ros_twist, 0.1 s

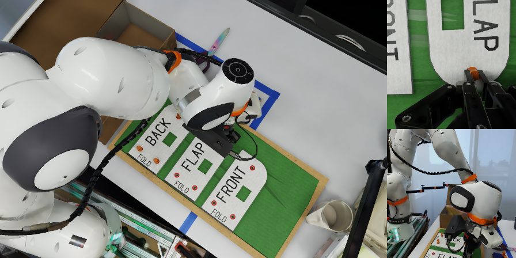R 382 -191 48, -21 5 -98, 20 98 0, 12. Camera 142 -297 1051, 22 17 -96, 45 -89 -5

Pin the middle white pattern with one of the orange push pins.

twist: {linear: {x: 0.004, y: -0.001, z: 0.007}, angular: {x: 0.00, y: 0.00, z: 0.00}}
gripper: {position: 0.000}
